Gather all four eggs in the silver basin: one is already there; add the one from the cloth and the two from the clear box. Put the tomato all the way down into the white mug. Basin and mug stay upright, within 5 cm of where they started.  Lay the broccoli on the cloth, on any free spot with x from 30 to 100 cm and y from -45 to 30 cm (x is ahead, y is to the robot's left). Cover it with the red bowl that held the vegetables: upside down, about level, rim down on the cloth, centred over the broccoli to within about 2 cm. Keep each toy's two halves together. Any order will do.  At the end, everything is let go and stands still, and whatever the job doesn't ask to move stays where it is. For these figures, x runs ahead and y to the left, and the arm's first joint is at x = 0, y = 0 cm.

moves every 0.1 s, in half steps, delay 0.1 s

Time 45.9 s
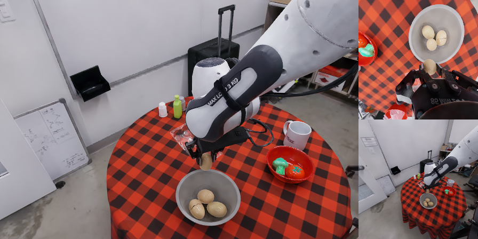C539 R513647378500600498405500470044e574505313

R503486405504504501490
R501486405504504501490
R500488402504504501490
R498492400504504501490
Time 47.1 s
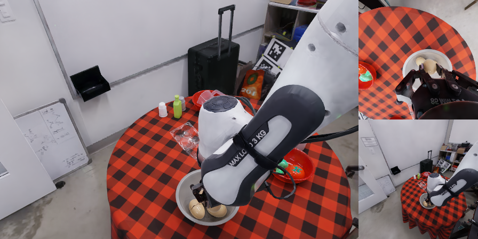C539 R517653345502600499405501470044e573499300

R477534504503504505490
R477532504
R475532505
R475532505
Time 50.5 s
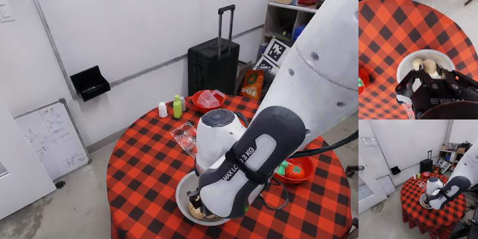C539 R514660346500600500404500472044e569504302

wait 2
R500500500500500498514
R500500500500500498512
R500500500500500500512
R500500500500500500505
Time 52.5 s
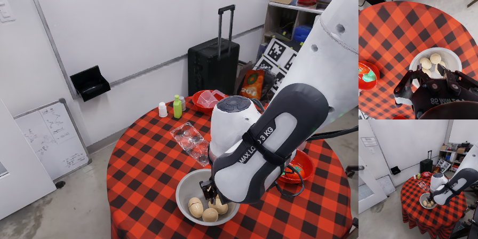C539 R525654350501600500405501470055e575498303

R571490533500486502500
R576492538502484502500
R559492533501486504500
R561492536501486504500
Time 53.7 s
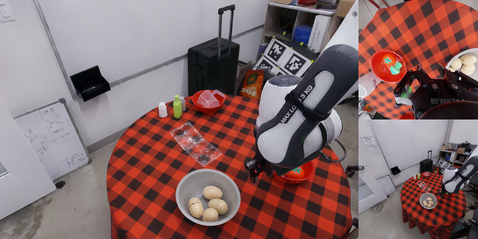C539 R557652366502600499410502457055e589491314

R559488535503486505500
R568490541503484505500
R553490534503486505500
R556490537503486505500
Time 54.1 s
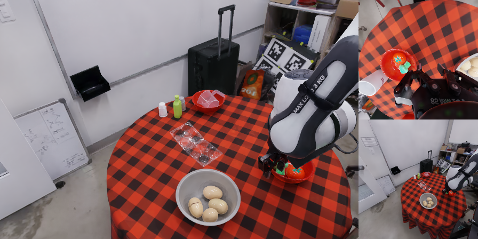C539 R567651371502600499412502453055e594490318

R560490538503486505500
R570490541503484505500
R553490534503488505500
R554490536503488505500
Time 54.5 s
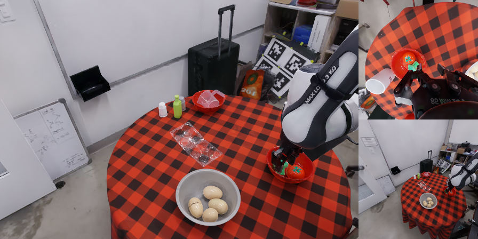C539 R578650375502600499414501449055e599489321

R548490535503486505500
R546492535503486505500
R543492532503488505500
R536492527503490505500
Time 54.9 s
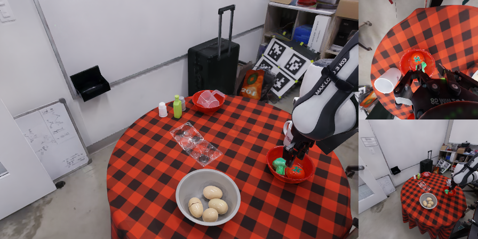C539 R587650380502600499416501446055e604488323

R526492523503490505500
R519494520503490505500
R513494517504492503500
R511494516504492503500
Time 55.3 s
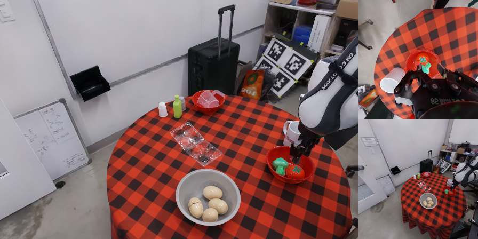C539 R592649382502600499417501444055e607488325

R511494516502492502500
R513494519502492502500
R515494519502492502500
R511494516502494502500
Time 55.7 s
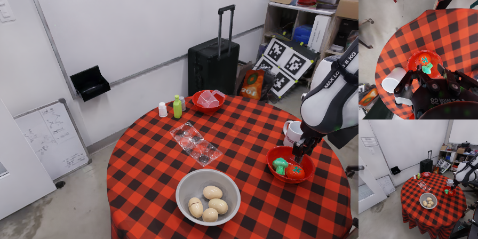C539 R594649383502600499418501443055e609488325

R505494515502494502500
R500494512502494502500
R498496512502494502500
R496496511502496502500
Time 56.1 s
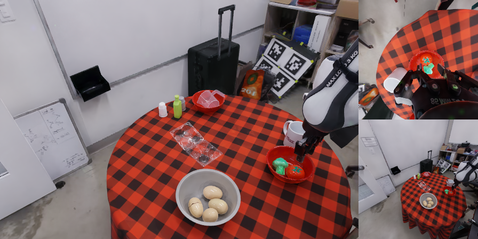C539 R595649384502600499418501442055e609488325

R496496511
R496496509
R496498509
R497500508
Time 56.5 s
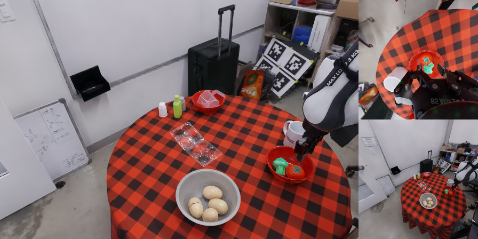C539 R595648384501600499419500441055e610488325

R497500506
R498502502
hold
hold
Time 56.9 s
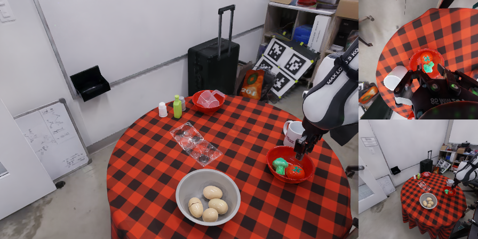C539 R595648385500600500420500441055e610488326

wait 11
R500532502500506500513
R497562506500512500513
R496564509502512500510
R494578511502512502500
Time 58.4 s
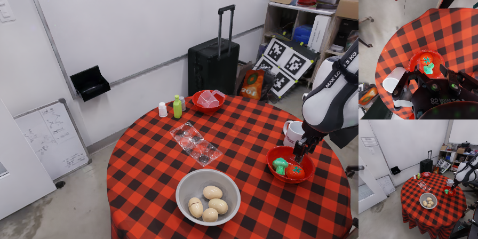C539 R595651384501600499419500442068e610490328

R492578513502512502500
R492574513502512502500
R492564513502512502500
R492548513502510502500
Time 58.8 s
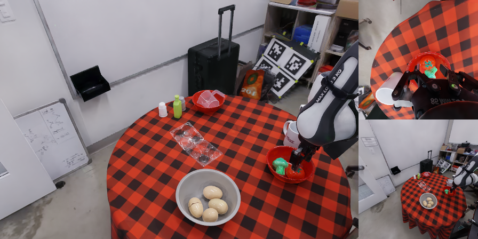C539 R595661384501600499417501445068e607497334

R492538511502508502500
R492530511502506502500
R492526509504506503500
R492524509504506503500
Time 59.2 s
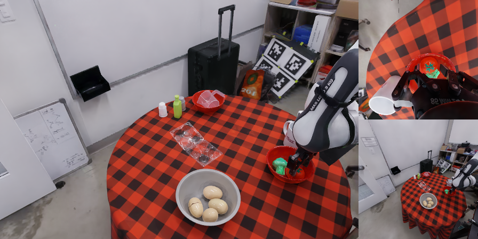C539 R595667384501600499416501446068e606502337

R495524507502506502500
R495524507
R495524507
R494518509502504502500
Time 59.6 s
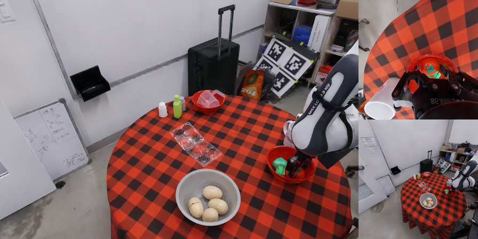C539 R595670384501600499416501446068e606505339

R494514509504504503500
R494508509504504503500
R495504507
R495502507
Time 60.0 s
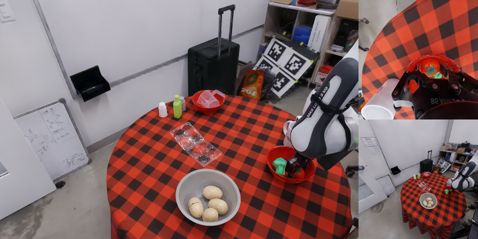C539 R595672384501600499416501446068e605506340

R497502508
R497502506
R499502504
hold
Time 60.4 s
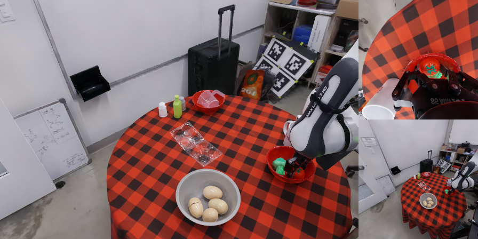C539 R595672385500600500415500448068e606506340

hold
hold
hold
hold
R500500500500498500460
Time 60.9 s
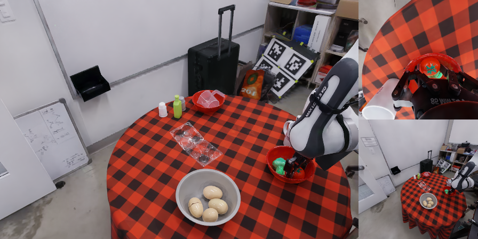C539 R595672385500600500415500448068e606507341

R500500500500500500460
R500500500500500500460
R500500498500500500460
R500500498498500500460
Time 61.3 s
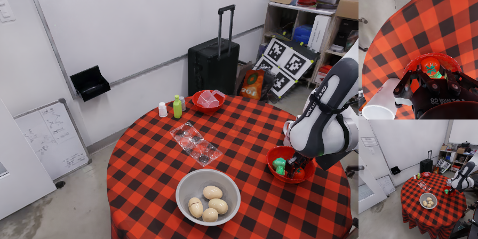C539 R595672385500600500415500448057e606507341

R500500498498500500460
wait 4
R501468492
R504438487
R504390487
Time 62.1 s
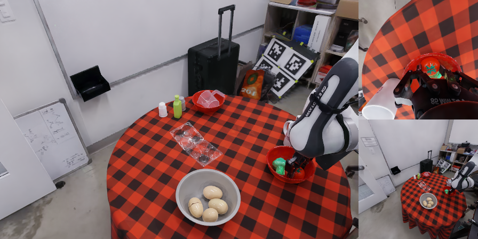C539 R594672385500600500415500448057e606505340

R504348487
R511320496500502500490
R510352490
R513354494
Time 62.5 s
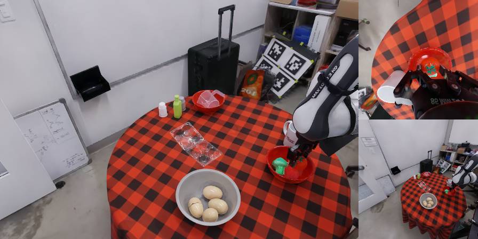C539 R594657388499600500415499448057e608496333

R524396513500508498490
R534428539499512496490
R539452562499516496490
R531472551499514496490
